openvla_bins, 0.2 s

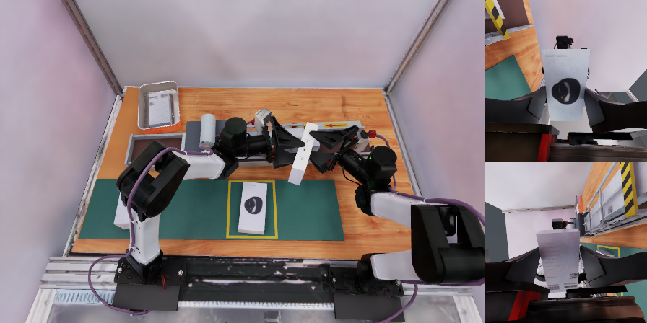R 200 -53 786, -64 -64 43, 1 55 84, 85. L 156 -31 771, 99 -12 7, 0 -52 -86, 79. Camera 855, -2 -51 -86

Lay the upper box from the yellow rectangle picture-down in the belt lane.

128 128 128 128 128 128 253 128 128 128 128 128 128 199
